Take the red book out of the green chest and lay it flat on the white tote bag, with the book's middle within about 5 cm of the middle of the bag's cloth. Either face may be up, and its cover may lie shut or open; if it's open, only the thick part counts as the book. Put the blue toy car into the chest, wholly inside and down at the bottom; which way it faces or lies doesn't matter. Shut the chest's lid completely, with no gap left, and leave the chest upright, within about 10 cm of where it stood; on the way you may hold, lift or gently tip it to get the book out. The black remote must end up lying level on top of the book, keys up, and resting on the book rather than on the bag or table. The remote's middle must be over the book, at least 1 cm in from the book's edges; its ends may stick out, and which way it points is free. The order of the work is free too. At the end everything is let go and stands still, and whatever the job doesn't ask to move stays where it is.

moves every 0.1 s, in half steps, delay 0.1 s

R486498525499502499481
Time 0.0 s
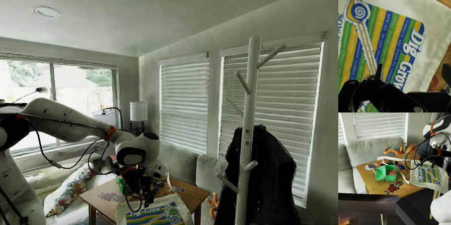C507 R468631443484597519444476579087e377527379

R472494554499502499481
R459492578497504497484
R463492571500506497493
R463490574500508497500
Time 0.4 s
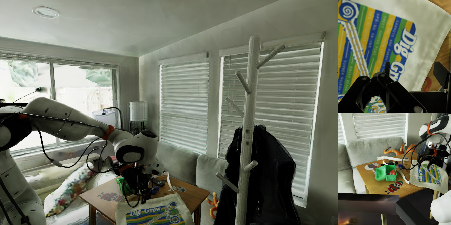C507 R464631449485597517444477579068e377527380

R463490574500508497500
R459488581500508497500
R466490568501508496500
R468488572501508496500
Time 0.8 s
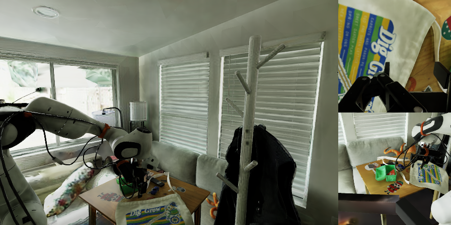C507 R458630461486598516445479581068e376527381

R466488576501508499500
R462486586501510499500
R470488572501508499500
R470488578500508497500
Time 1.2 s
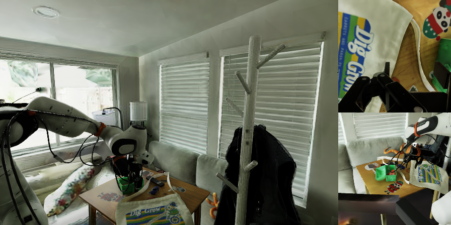C507 R451629471488598516446480582068e376526382

R470490581500508497500
R468488589499508499500
R473490578500508500500
R478492571500508500500
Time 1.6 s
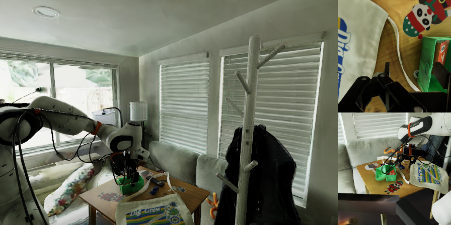C507 R447628480490598515447482583068e376526385

R483492562500508500500
R486492557500506500500
R487492552
R489494545
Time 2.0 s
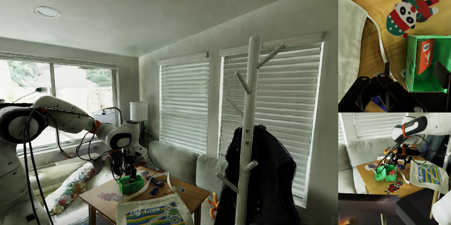C507 R443627487490598515449482584068e378526388

R492494540501506499500
R494494534
R496494533
R494494531
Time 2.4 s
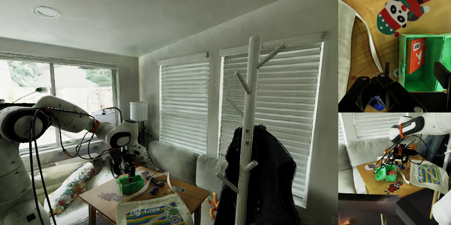C507 R441627492491598515449483584068e379526389

R494494531
R496496527
R500496523
R503496517
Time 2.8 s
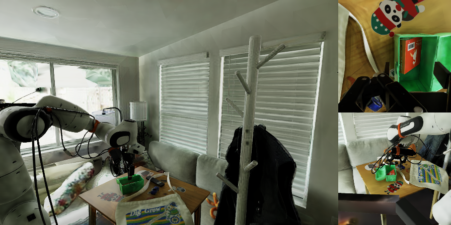C507 R439626494491598515450483585068e379526390

R504496516
R504496513
R504496513
R503496511
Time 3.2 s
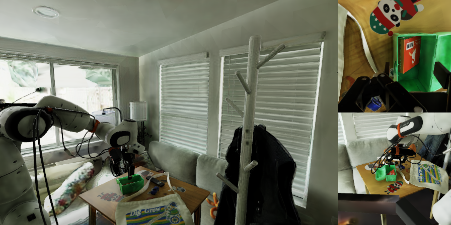C507 R440626495491598515450482585068e379527391

R500498508
R500500506
hold
hold
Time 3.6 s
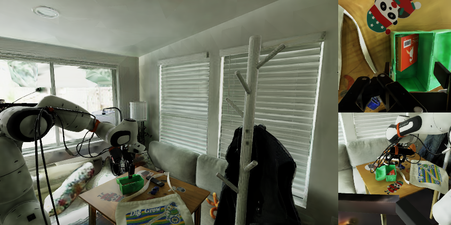C507 R440626496491598515451482585068e380527391

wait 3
R501522499
R501546499500496500500
R499568499
R496584499
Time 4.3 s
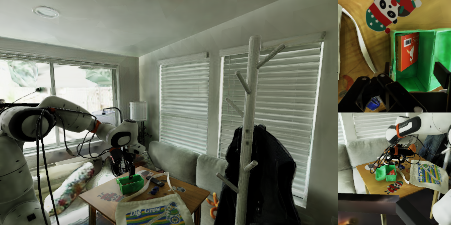C507 R441629497491598515451482586068e381527393

R492588500500494500500
R490586501500494500500
R489578503500494500500
R490570501501494501500
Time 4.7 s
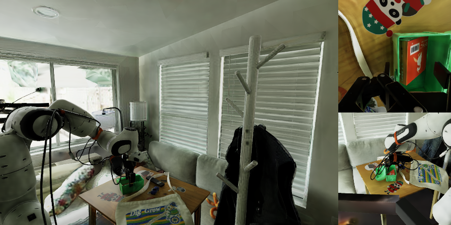C507 R440640498492599514451483586068e384527397

R490552499501494501500
R492534497501494501500
R494518494503494500460
R493506493503494500460
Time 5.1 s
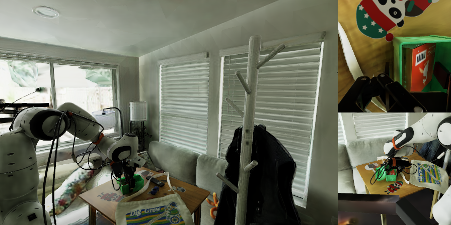C507 R440648499492599513451484586067e387528401

R494502492497494497463
R494504486490494493471
R496504484484494490471
R497504483480496489472
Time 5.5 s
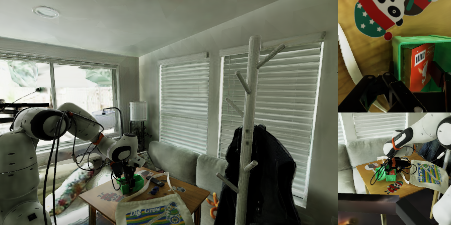C507 R440648499494599512449487585057e387528402

R496506482483498494490
R496508482487498499490
R497510483490498501490
R499510482490498501490
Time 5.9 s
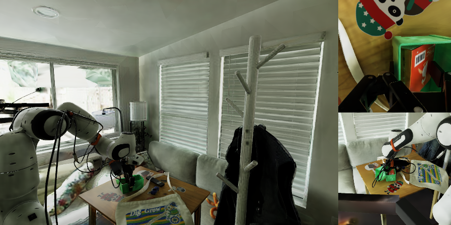C507 R440647499497600509449491585057e387529402

R499510482490500501490
R497510483493500501490
R497512486
R497512486
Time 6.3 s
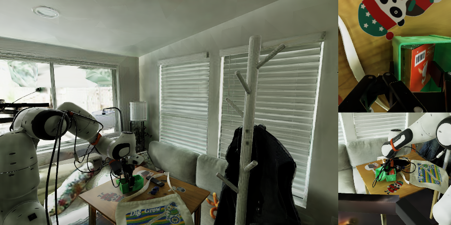C507 R440647499497600507448493585056e387529402

R497512486
R494510480496484501490
R491508475496470501490
R491510475496470501490
R491510477496476501490
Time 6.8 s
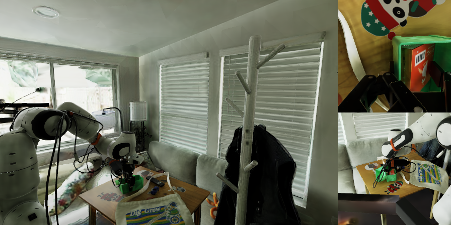C507 R440647498497600506444494583056e387529402

R493512479499482501490
R493512479499486501490
R493512479499490501490
R493512479499490501490
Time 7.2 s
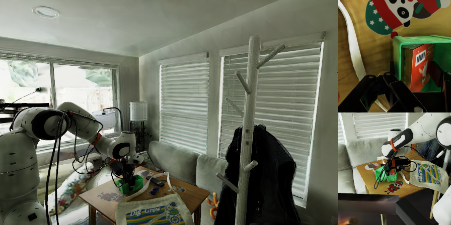C507 R439647498497600505440494580056e387529402

R493512479499492501490
R493512479499492501490
R493512479499492501490
R491512480499492501490
R493512479499492501490
R491512480499492501490
R491512480499492501490
R491496480497492500490
R493478482494492500490
R493460482493492499490
R493444487494494497490
R494430497497496494490
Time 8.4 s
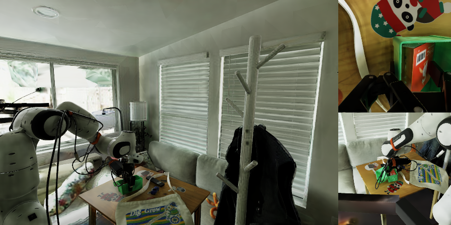C507 R439646496497600501438497578054e386528402

R496416504500498492491
R493430507501498493500
R493446507504500496505
R494464506506500497500
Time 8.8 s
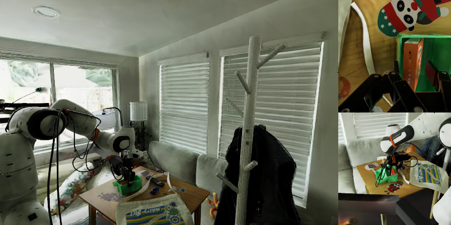C507 R439639495499600497437501578044e385528400

R497474506506500497500
R497476506506500497500
R497476506506500497500
R497478506
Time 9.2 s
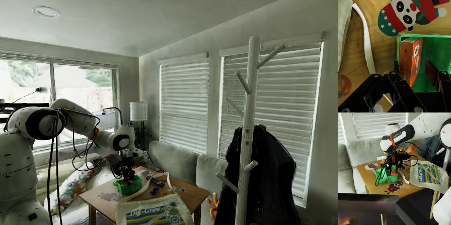C507 R439638495499600498437501578044e384528399

R497482506
R496490504
R496498501
R497504500
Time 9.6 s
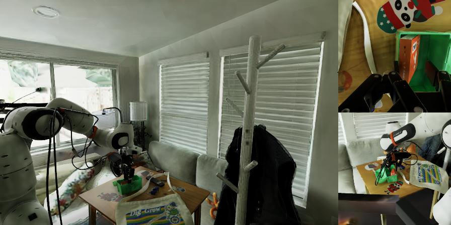C507 R439635496501600500437501577044e383527398

R497506497
R499506499
R499506499
R499506499
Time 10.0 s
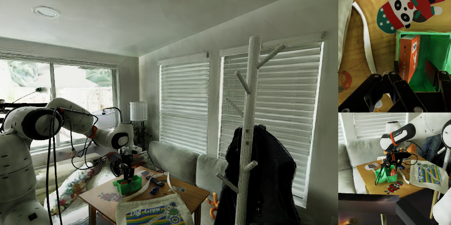C507 R438635496501600500437501577044e383527398

R499504501
hold
hold
hold
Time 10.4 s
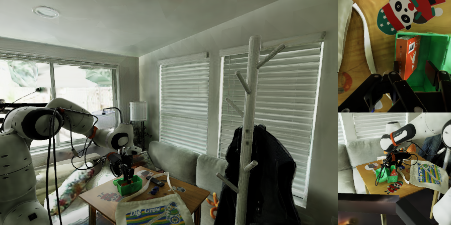C507 R438635496500600499437501578044e383527398

R501500493513502510512
R503496483523504517512
R507506479526502520509
R511516472524500515500
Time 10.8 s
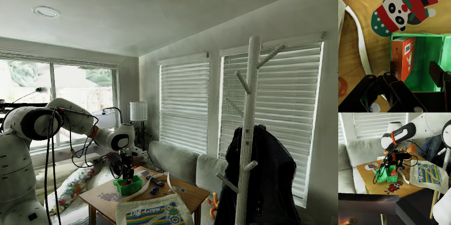C507 R437636496494600505440493579056e383527397

R508530480516498507500
R503540489510496501500
R499540496506496500500
R499538501504494499500
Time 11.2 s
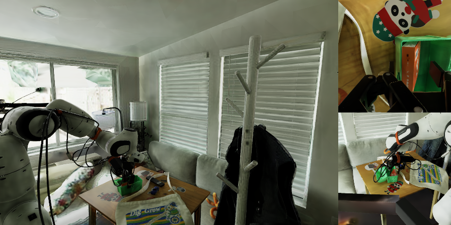C507 R438640493489599512442484580057e383527395

R500534506504494499500
R501530510503494497500
R501526510501494499500
R501524510501494499500
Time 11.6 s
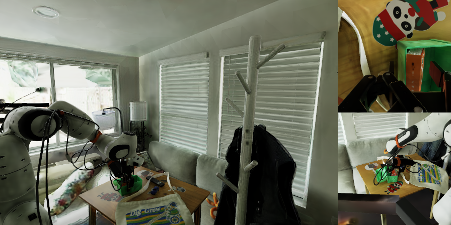C507 R437645493489599513442483580057e383527396

R501524510503494500500
R501520510503494500500
R503516508503494500472
R504510507503494497472
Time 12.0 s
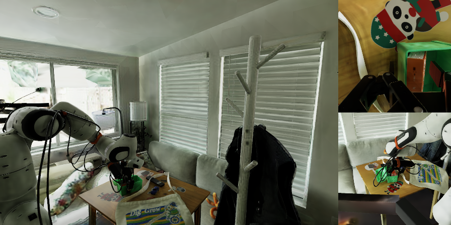C507 R437647493489599513442483580055e384527397

R504506507503494497475
R504504507503494497484
R503504506501494499493
R503504506
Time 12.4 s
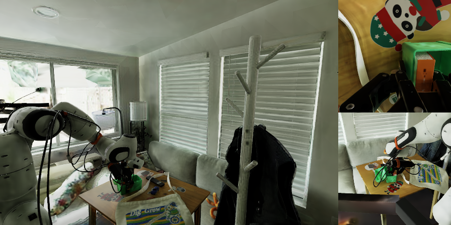C507 R437648494489599513442483579028e385528398

R501504504
R501502504
R501502504
R501502504
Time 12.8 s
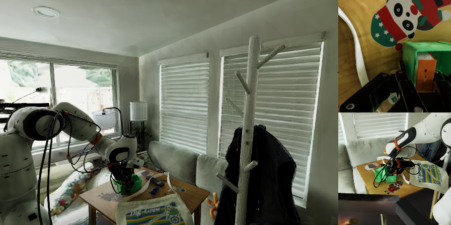C507 R437648494489599513440483578028e385528398

hold
hold
R501502501496500496500
R501500499489500492500
R503500497484500487500
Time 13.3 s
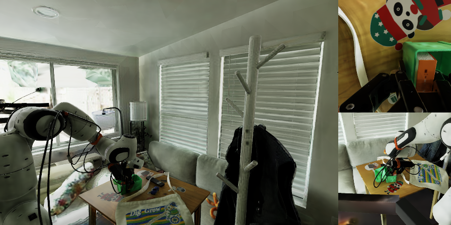C507 R437648494490599513439483578028e385528398

R504500496480502486500
R506496497484504490472
R507492496489506494472
R507492493492506497475
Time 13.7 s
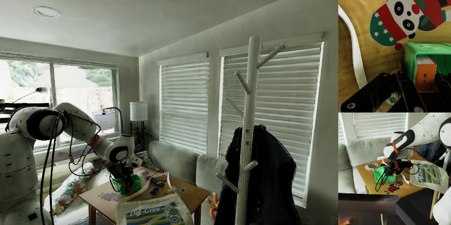C507 R437649495495600508437491577022e385528400

R507490490492506497478
R507490490492506497479
R506492492493504499479
R504492496
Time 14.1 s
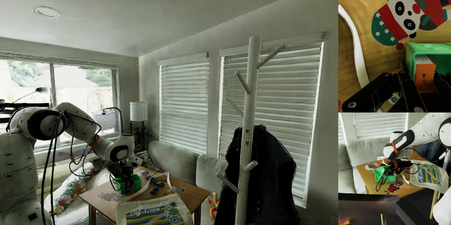C507 R437649494496600505439494579022e385528400

R503494497
R503494500
hold
hold
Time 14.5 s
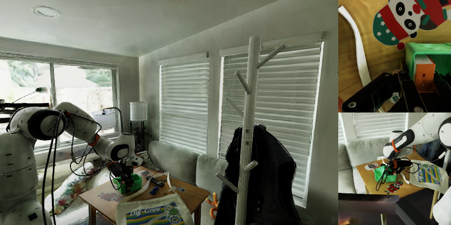C507 R438648494496600504439494579022e385528400

hold
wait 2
R500500497501500499523
R500500497501500499523
R500500497501500499523
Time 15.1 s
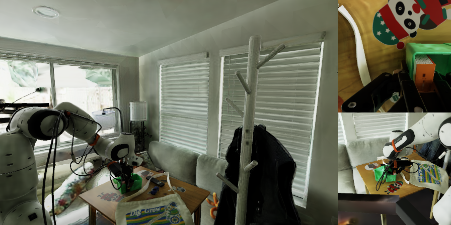C507 R438648494496600504439494579026e385528400

R500500497501500499514
R500500497501500499506
hold
hold
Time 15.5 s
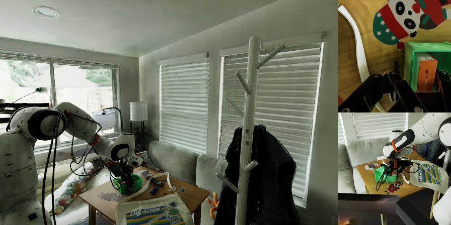C507 R438648494496600504439494579044e385528400

hold
hold
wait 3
R499476499497500497500
R499450501494500497500
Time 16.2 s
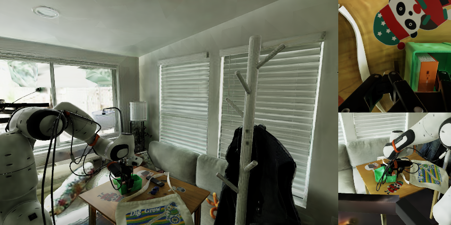C507 R438648494497600504439495579044e384528399

R497426503493500496500
R493410504490500496500
R492428506492500497500
R492454506492500500500
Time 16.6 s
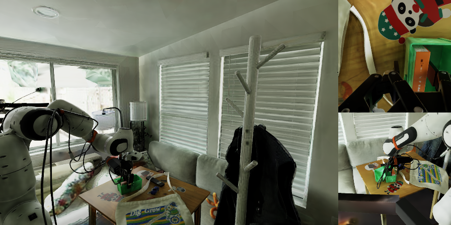C507 R438638493501600503439499579044e382527396

R492480506494500503500
R494496506494502503500
R496500507494502503500
R496500507494500503500
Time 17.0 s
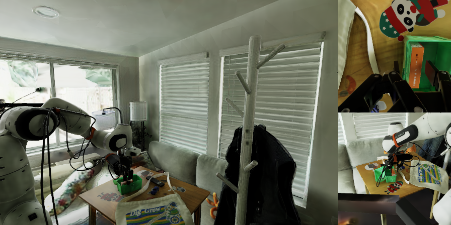C507 R438636493501600502439499579044e381527395

R496500510
R497500511
R499502510
R500504506
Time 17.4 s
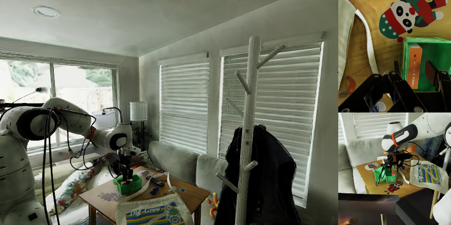C507 R437635494500600500439500579044e381527396

hold
hold
hold
hold
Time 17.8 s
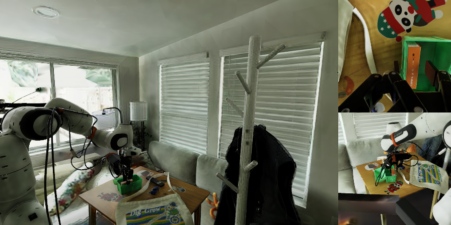C507 R438636494500600500439500579044e382527397

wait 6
R500496497
R501494496
R501494496500500500460
R501494496500500500460
R501496496500500500460
R500498497500500500469
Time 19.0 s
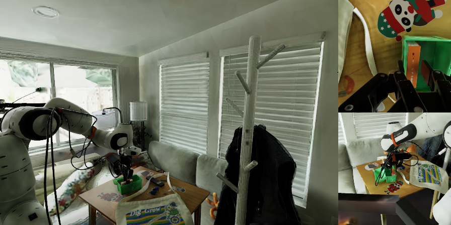C507 R438635494500600500439500579023e382527396

R500498497500500500477
R500498497500500500482
R500498497500500500482
R500498497500500500482
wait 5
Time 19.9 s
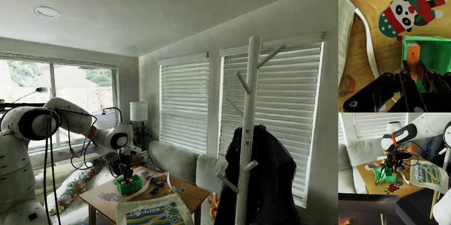C507 R438635494500600500439500579018e382527396

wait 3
R499466499
R499428499
R500394500
R503374503
R521404482511500508490
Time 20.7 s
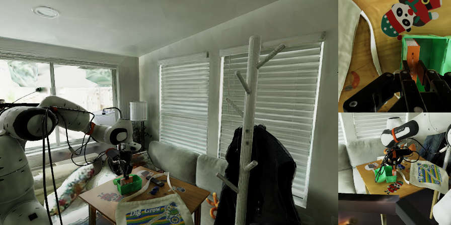C507 R438624493501600499439501579018e379527392

R540444460520500514490
R539480457520500517490
R545506446523500520490
R544518442527498521490
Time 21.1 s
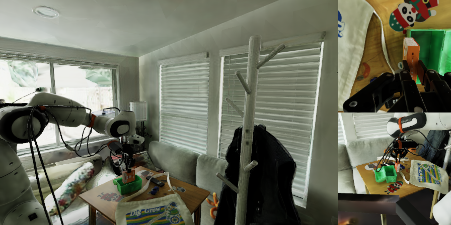C507 R443616487496600506441493580018e377526387

R547520439530498521490
R555520436534500520490
R558518436535500518490
R558518439537500517490
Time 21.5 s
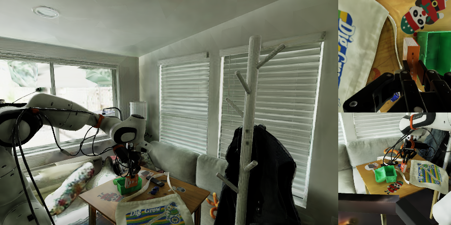C507 R451619475483597518443475579018e378526382

R558518439537500517490
R561516439535502515490
R561516439534502517490
R561516439533502518490
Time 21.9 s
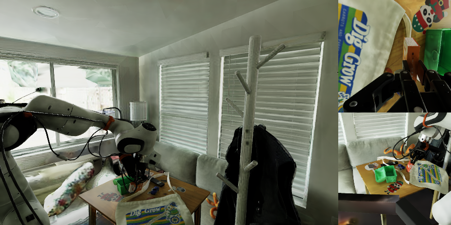C507 R459621464475591534448458574018e380527379

R563518439533500518490
R568520440533500518490
R573518440531500520490
R580516442530502518490
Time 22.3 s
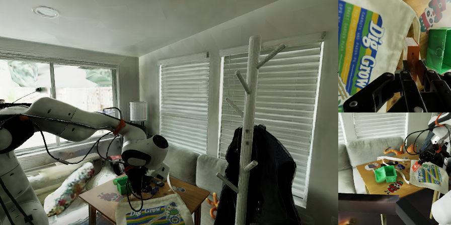C507 R465623454467582546453443568018e383527379

R586516442530502518490
R589524442528502517490
R588532443527500515490
R575530462518500510490
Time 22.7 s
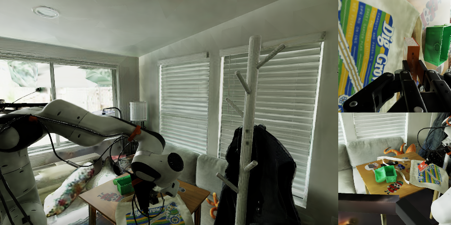C507 R472624444459571558461429559018e392528384

R564542473513500504490
R555546484507498501490
R547546487506498500490
R541538490506500500490
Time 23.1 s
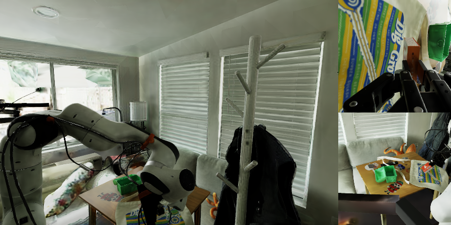C507 R478630438456566561464425555018e401530390

R540534491507500499490
R537530491506502497490
R535526493
R533524493
